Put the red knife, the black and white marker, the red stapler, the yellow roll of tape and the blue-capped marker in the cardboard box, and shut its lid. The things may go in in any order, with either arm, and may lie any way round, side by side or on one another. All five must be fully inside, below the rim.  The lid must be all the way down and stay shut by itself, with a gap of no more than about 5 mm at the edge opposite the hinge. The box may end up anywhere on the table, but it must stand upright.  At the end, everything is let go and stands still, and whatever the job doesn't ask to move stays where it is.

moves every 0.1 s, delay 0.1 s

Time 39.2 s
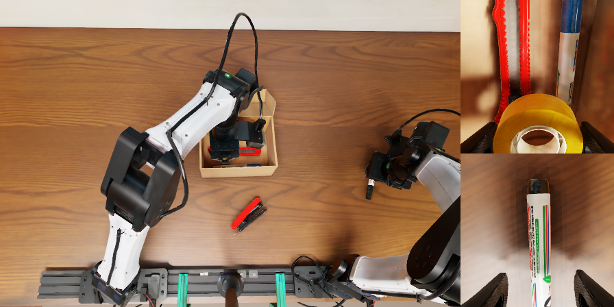C571 R606694304507598519595500468043 L503687316502598482504482402055

R497508494498501502500 L494517491496500503490
R499503497499500501460 L494517491496500503514
R500501498500500500460 L493517491495500503511
R498501499500500501481 L495512493496500503509
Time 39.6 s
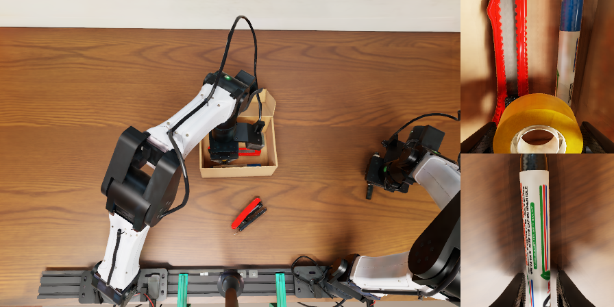C571 R606697302507599515594499467017 L502688315501598481504481402061

R497500500500499501486 L497509496498500502500
R497500500500499502486 L498504498
R498500499500500501486
R495484500500498501490 L502485504
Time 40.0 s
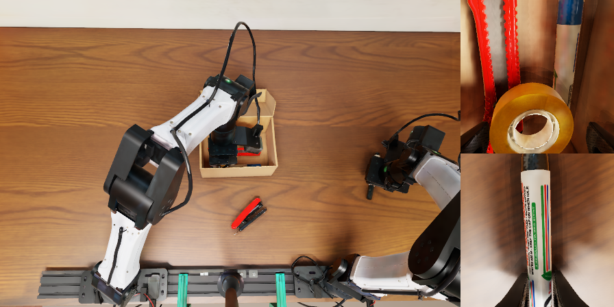C571 R606697302507599515594499467014 L501691313500598478504478402066

R492468501500497501490 L505469508501500499500
R484455507503488499490 L508447512507498496500
R482446521509481495490 L509432514512496492500
R475444526511474494490 L507427503513490491500
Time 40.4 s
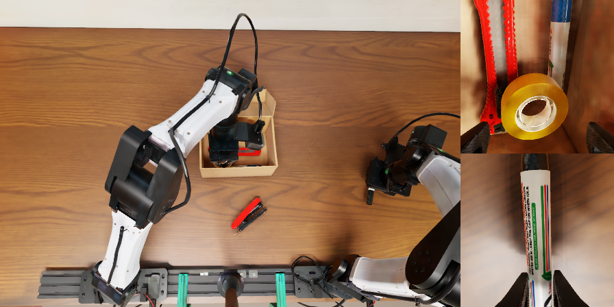C571 R602691298504599510596500471014 L501684313498597476505477403066

R470446524510471494490 L509421498516484489500
R470449521509471495490 L511437487514482489500
R470450521509472495490 L511459473510483490500
R478459518508478496490 L508480472505487493500
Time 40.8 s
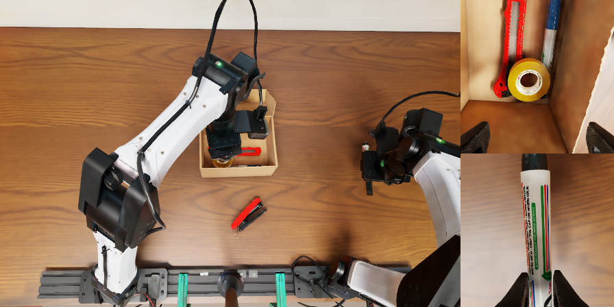C571 R593678303504599516600497496014 L503667312508599490516489402066

R475461517508478497490 L508488468503487494500
R471461516508476497490 L509487466504486493500
R464460518509473496490 L510484460505485493505
R460461519509472496490 L512482459506484492505
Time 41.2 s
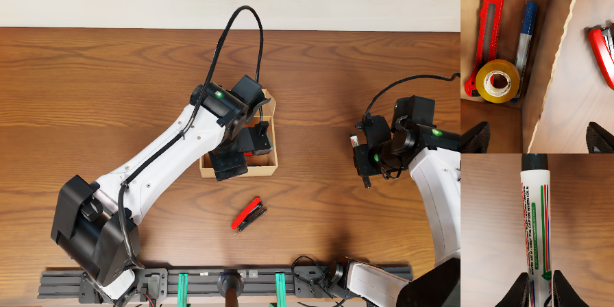C571 R584670306503598519598494518014 L505667301511599495526492404066

R458467518508472496490 L512485460506483492500
R457472517508473496490 L511490462506482493500
R456478516508474496490 L509498466506481494500
R456482515507474496490 L507505469507480494500
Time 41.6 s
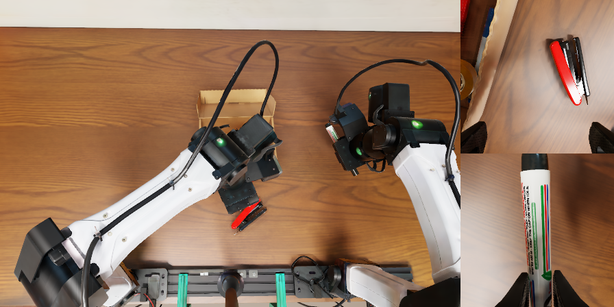C571 R571664310499597524589490544014 L511666286519598501537494407070

R456485515506475496490 L504514475506479495500
R456486518507475497490 L502519479506479495500
R455488519507475497490 L500523486506480495500
R455488518507475497490 L499525489507480495500
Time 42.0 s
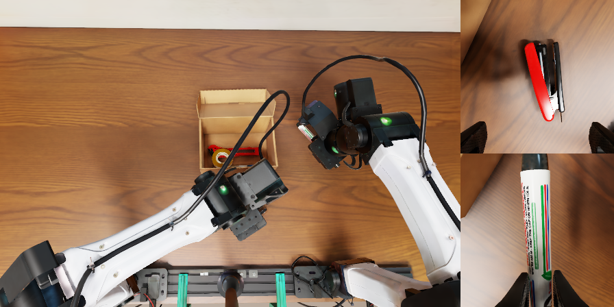C571 R557663313496597526575486565014 L514675276522597510550497414070

R454488518506475497490 L498518496506483495500
R454488518506475496490 L497511501506486496500
R453488518507475497490 L498500505505490497500
R453487518507475497490 L499493505504493497500
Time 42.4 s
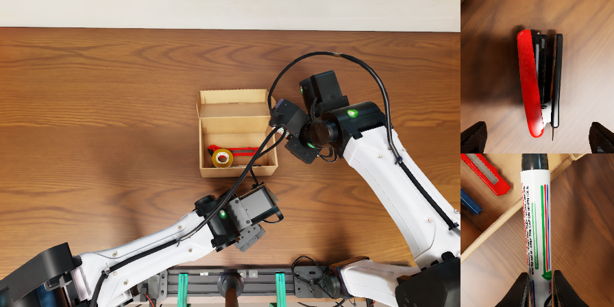C571 R543663316492596527556482581014 L513685273523596516562498421070

R453487517507474497490 L500490506504496497500
R452487517507474497490 L501490505504497497500
R452488516506474498490 L501490505504498497500
R456488515506476498490 L502489505504499497500
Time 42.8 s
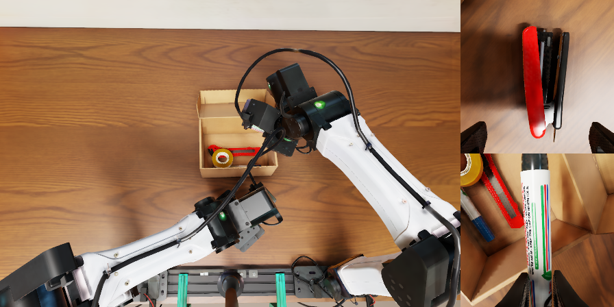C571 R529663320489596527534478591014 L513685273522596517564499423070

R464489512506481499490 L501491504503499498500
R470492510505482499490 L501494502
R474495509505483499490 L501497501
R475496509505483499490 L501498501
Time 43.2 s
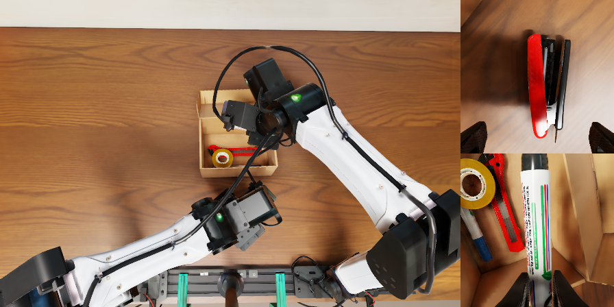C571 R520664323487595527517475595014 L513683274524595520565500424070

R477496507505485500490 L501498501
R480493506505487500490 L501498500
R484494505504489501490 L501498500
R485495505504490501490 L501498500
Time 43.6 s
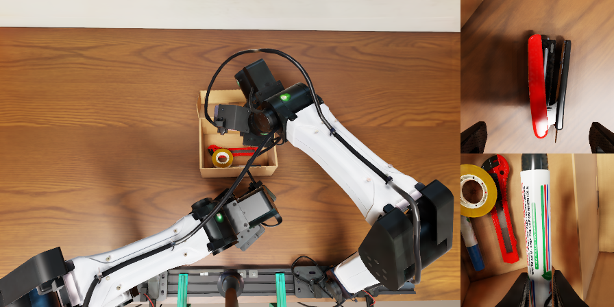C571 R516666324486595527506473596014 L513683274524595521565500424070

R486497504504490501490
R487500502503490501490
R489502500501491500490
R491502497500492500490
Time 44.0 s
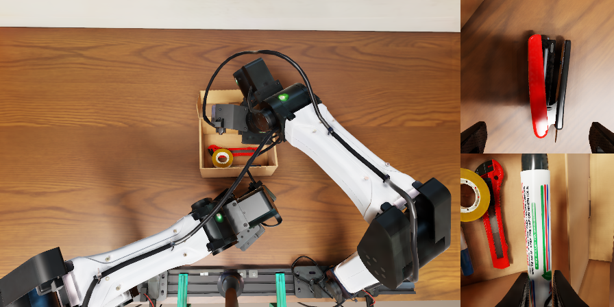C571 R515666327484594530500470595014 L513683274524595521565500424070

R491502496499494501490 L502499501
R491500496500495501490 L502499501
R491500496500495501490 L502499501
R491500496499496501490 L502499501
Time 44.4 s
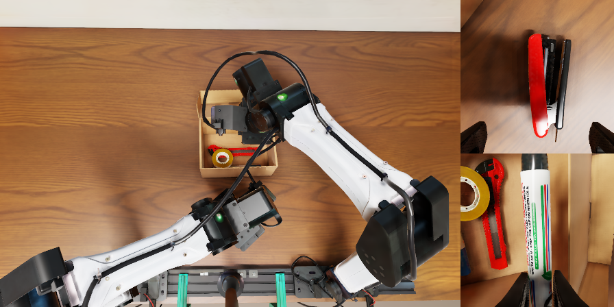C571 R514667327484594530498470595014 L513683274524595520565500424070

R493500496499496501490 L502499501
R495500497
R497499498
R498499499
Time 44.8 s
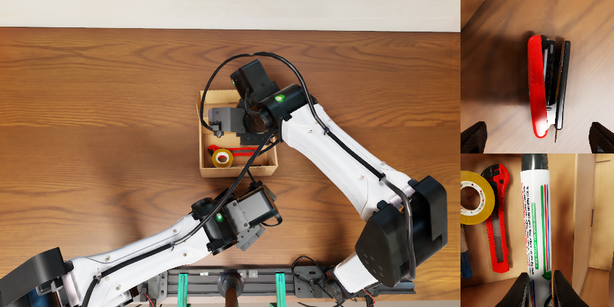C571 R513667326483594529495470595014 L513683274524595521565500424070

R499499500
R499499500
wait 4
R500509502 L506511500
R499519503 L512522501
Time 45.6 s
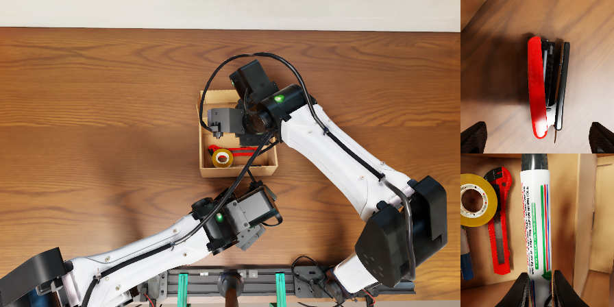C571 R512667326482594528494470595014 L514682274524595521565500424070

R500531502 L511535500
R503541497 L505544499499499503500
R504543495497500498490 L497542497498499504500
R504542495 L488540493497499506500
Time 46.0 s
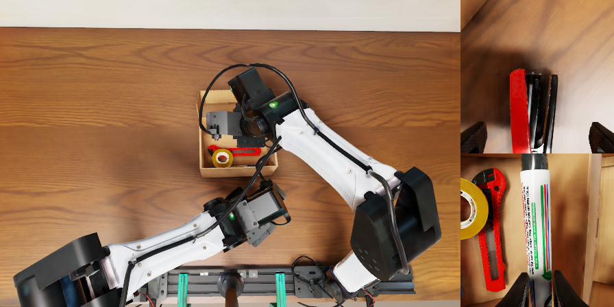C571 R511675327481593530494468595014 L521689277529593523565498424070

R504541495 L485529493498500506500
R504541495 L486520493498500505500
R505535494 L487516493498500505500
R505529494 L487515494499500505500
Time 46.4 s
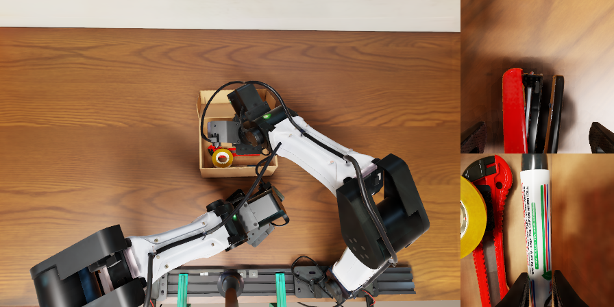C571 R511687327481594530494469595014 L521694276528593522566498424070

R504521495 L487515494499500505500
R503517496 L487515494499500505500
R503513496 L489512495499500504500
R503509496 L494506497
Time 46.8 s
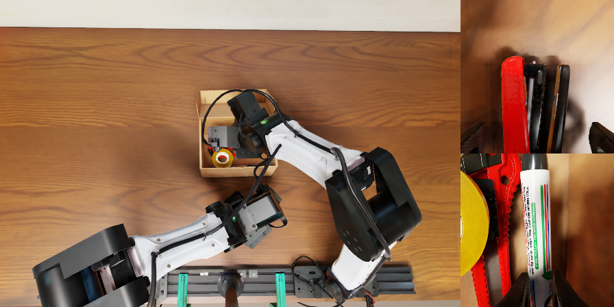C571 R512693327482594529494469595014 L519697275526594521565499424070

R503507496499500500514 L496503499500500501460
R503506496499500500511 L496503499500500501460
R503506496499500499509 L495503500500499502474
R504505496 L494503501500499502491
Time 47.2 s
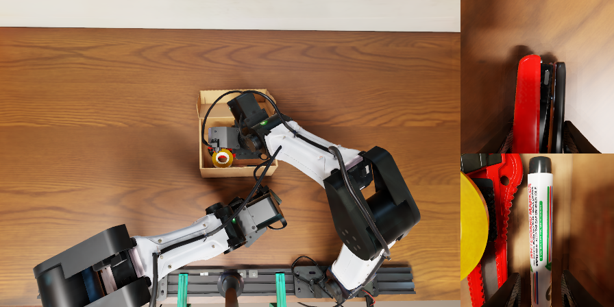C571 R512694327481594529494469595026 L519697275526594521565499424032

R503504497 L494503501500499502492
R502503498 L495503500500500502492
R499486503 L494489500
R496470507 L494475500
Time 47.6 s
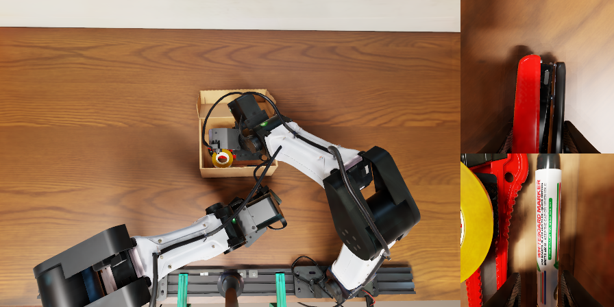C571 R512695326482594528494470595026 L519697274526594521565499424032

R495447509 L495461502501504501490
R492426515505500503500 L505448506504508495490
R491416517507502512500 L514437512506511490490
R491431517509502513500 L522444514506509488490
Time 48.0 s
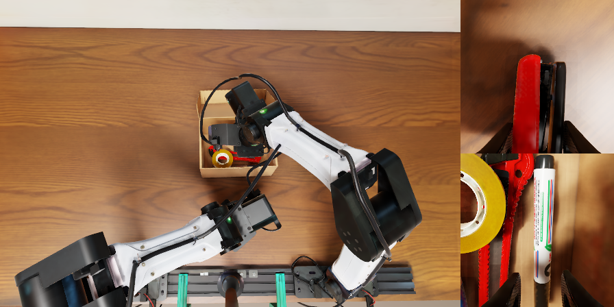C571 R513686325486597521493478597026 L509693272514598517563505422032

R494434513507503518500 L520445513506510488490
R509446510503505521475 L514445510505511491490
R519447511502506525475 L511437511505513490490
R529456510503506526493 L516433519506515488490
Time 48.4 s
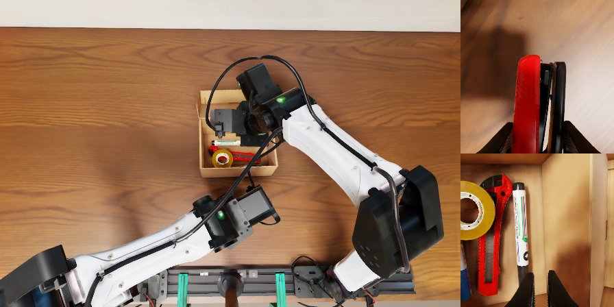C571 R513671327472593525499474597003 L507682273514597518556507418032

R533471504501503525500 L515435523506517488490
R535484500499501523500 L516444528506518489490
R534486501500500523500 L517451532505519490490
R533483502502500523500 L519460535505519490490
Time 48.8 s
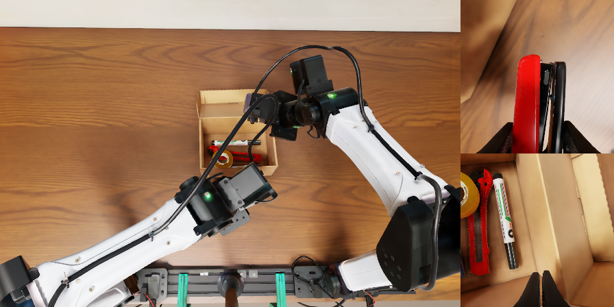C571 R526667330454585526513477596000 L506670281518596520547509412032

R532480502503500523500 L520469537504519491490
R530484505504500524500 L520477537504518493490
R529490508505500525500 L521478538504517492490
R523502511503500526500 L521478539504517492490
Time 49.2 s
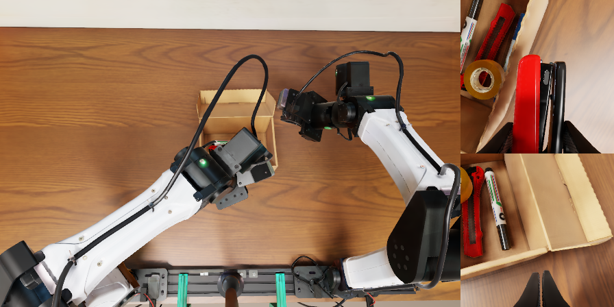C571 R539667332439573529523481596000 L507667293520596519536511407032

R518515512500500526500 L521477541504517492490
R511523513499500525500 L521477541505517492490
R508523514499501524500 L520477541505516491490
R504523513498501524500 L520479540505516491490
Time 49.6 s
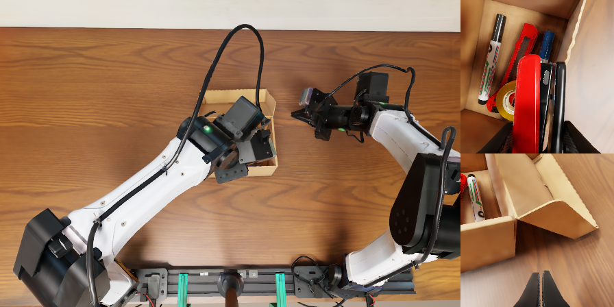C571 R546675338424557532529485595000 L508667305522596518525512404032

R502521511497502523500 L520480538505515492490
R501513506496502519500 L519480528504513492490
R497509502494502517500 L519482523504512492490
R496507502495502515500 L519484520504511491490
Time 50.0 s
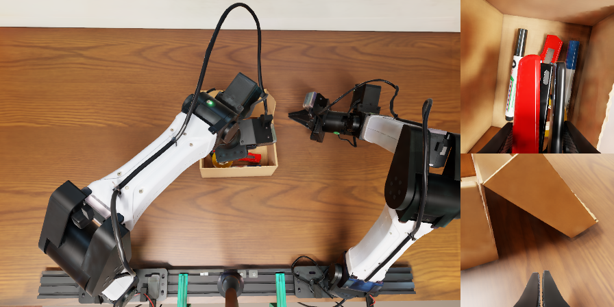C571 R546684343416542534532489594000 L510668315523596516515513402032

R495509501494502514500 L519486520504510491490
R495509499493502513500 L519486518504508491490
R495506499493502511500 L519483518505507490490
R497503498493501509500 L519480515505506490490
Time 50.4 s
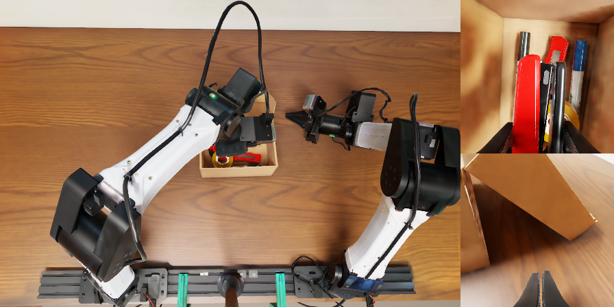C571 R545688344413533536535491593000 L510671318523596514508512401032

R496502498493501507500 L518479515505505490490
R495502499495500507500 L518481514505505490490
R494504499496500507500 L518482515504505490490
R492506497495500507500 L518484514504505491490
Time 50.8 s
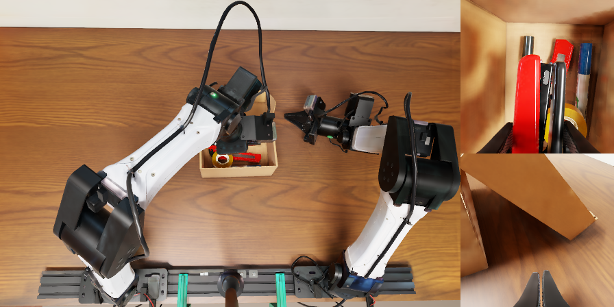C571 R545689345412529537537494593000 L511672319524596515505514401032

R493505496494500506500 L517483513504504491490
R495502497494500505500 L517480512504504490490
R497499498496499504500 L517478511504503490490
R498498499497499503500 L516478510503503491490
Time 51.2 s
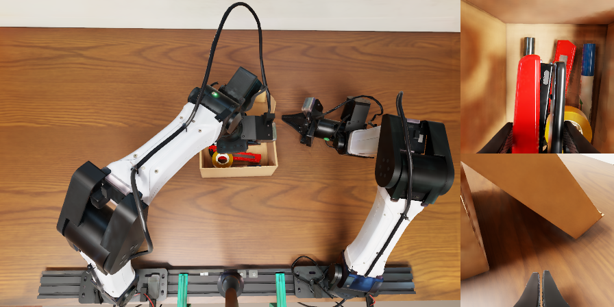C571 R543691345411526537538498592000 L511673320524596514504514401032

R498498499498499502500 L516478510503503491490
R498498499 L516478511503503491490
R498499500 L513482507503502492490
R499499500 L509489504501501494490
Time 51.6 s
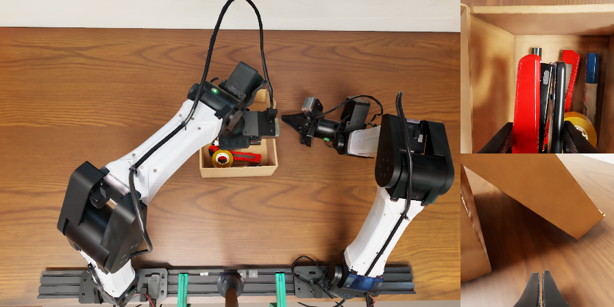C571 R543691344410525537538499593000 L514670322528595516503516401032

L505493501501501497490
L503494501
L501496501
L500497501
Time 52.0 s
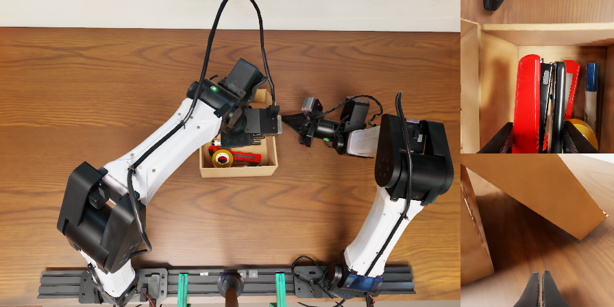C571 R543691344410525536537501593000 L515669322532593516503516401032

R500499502 L500497501
R500499502 L500497501
R500499502 L500498501
R500499502 L500498501
R500499502 L500498500
L499498500
L499498500
L499498500
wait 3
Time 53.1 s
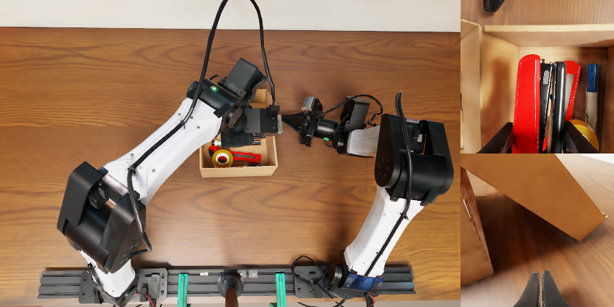C571 R543690344410525536537501593000 L516669323532593516503516401032

hold
hold
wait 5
L499512501
L498523502
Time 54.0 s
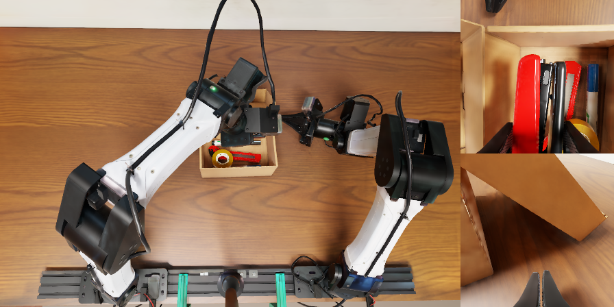C571 R543690344410525536537501593000 L516668323533593517503518402032

L496537499
L492549494495499503490
L492553493494499503490
L492558492493499504490
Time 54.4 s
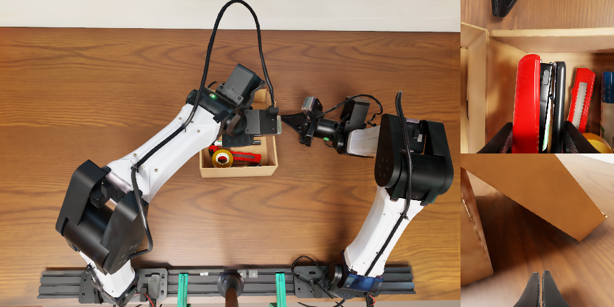C571 R543690344410525536537501593000 L517673325536591522503522403032

L492558491492499505490
L492557489492500505490
L492548489492500505490
L492542489493499504490
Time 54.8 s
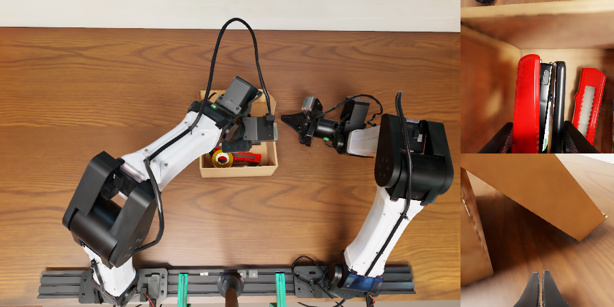C571 R543690344410525536537501593000 L517683326536591522503522403032

L492535490493499504490
L492532489493499504490
L492529490493499504527
L492529490493499504527
